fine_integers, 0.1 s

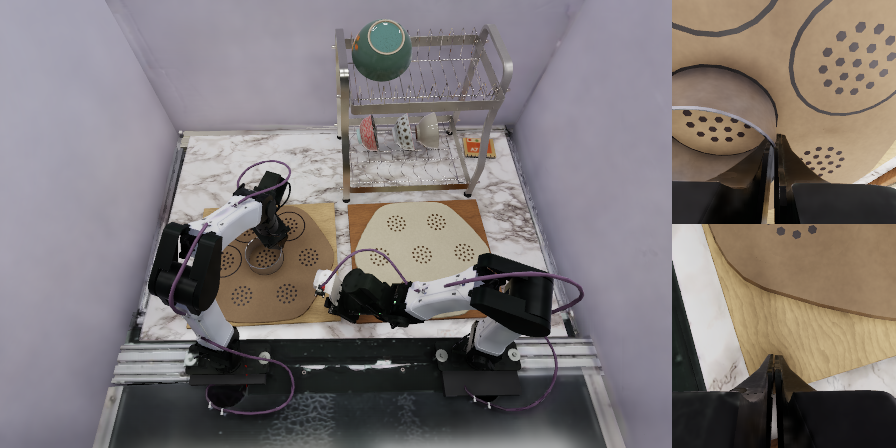R 118 51 31, 19 75 -63, 97 -25 0, 0. L 301 198 50, 23 5 -97, 60 -80 10, 5. Camera -165 40 972, 50 0 -87, -1 -100 0
11758,5106,3075,-19354,-14983,-9152,0,30128,19777,5028,29334,9921,3648,501

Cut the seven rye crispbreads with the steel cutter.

11080,3331,768,-20007,-15439,-8313,0,28172,21015,2451,28912,13712,2159,0
